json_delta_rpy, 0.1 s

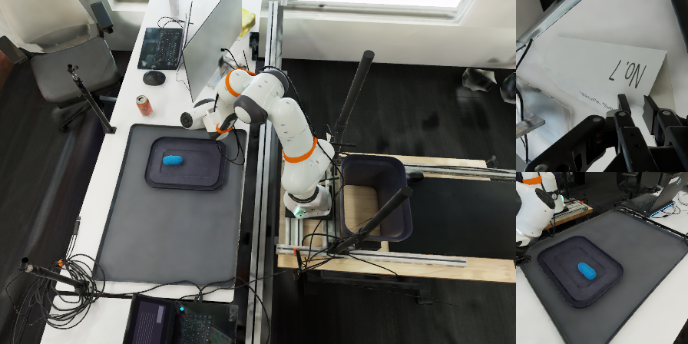R 418 -420 69, -29 -61 -74, 26 69 -67, 18. Camera 162 598 1485, 2 -45 -89, -100 -7 1

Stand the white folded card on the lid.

{"arm": {"position": {"x": 0.8, "y": 0.8, "z": 4.2}, "rotation": {"roll": -0.7, "pitch": 0.3, "yaw": -0.1}, "grip": 0.00}}
